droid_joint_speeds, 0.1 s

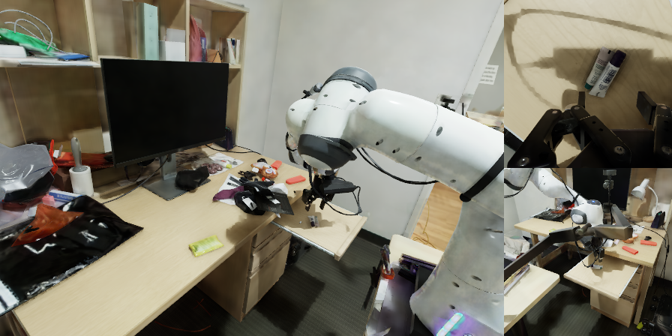R joints 17 75 -57 -111 91 129 -51, 435 -395 -9, 7 -7 -100, 63 78 -1, 65. Camera 178 585 590, 47 -78 -42, -83 -55 10

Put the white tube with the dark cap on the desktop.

[-0.01, -0.02, 0.02, 0.00, -0.02, 0.02, 0.00, 0.27]
